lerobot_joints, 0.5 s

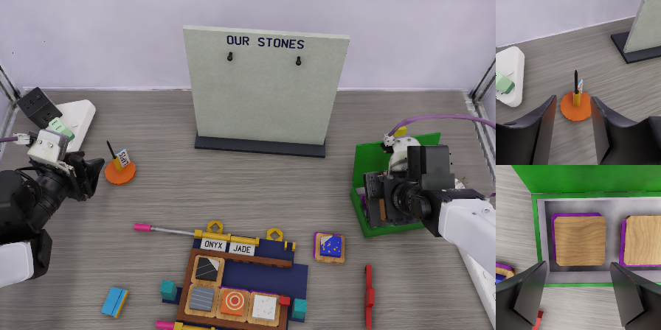R joints 2 100 59 -14 -4 -6, 399 -283 55, 57 9 -82, 16 -99 0, 69. L joints 9 102 40 55 29 4, 468 299 140, 93 -34 -11, -35 -94 -1, 35. Camera -11 2 861, 54 -1 -84, -1 -100 1
{"right_j1.pos": 1.5, "right_j2.pos": 100.0, "right_j3.pos": 58.9, "right_j4.pos": -14.2, "right_j5.pos": -3.6, "right_j6.pos": -5.9, "right_grip.pos": 80, "left_j1.pos": 9.0, "left_j2.pos": 102.2, "left_j3.pos": 40.3, "left_j4.pos": 54.8, "left_j5.pos": 29.1, "left_j6.pos": 4.3, "left_grip.pos": 41}

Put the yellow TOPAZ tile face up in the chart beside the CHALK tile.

{"right_j1.pos": 1.3, "right_j2.pos": 100.9, "right_j3.pos": 59.2, "right_j4.pos": -8.7, "right_j5.pos": -5.1, "right_j6.pos": -6.4, "right_grip.pos": 81, "left_j1.pos": 9.0, "left_j2.pos": 102.2, "left_j3.pos": 40.3, "left_j4.pos": 54.8, "left_j5.pos": 29.1, "left_j6.pos": 4.3, "left_grip.pos": 41}
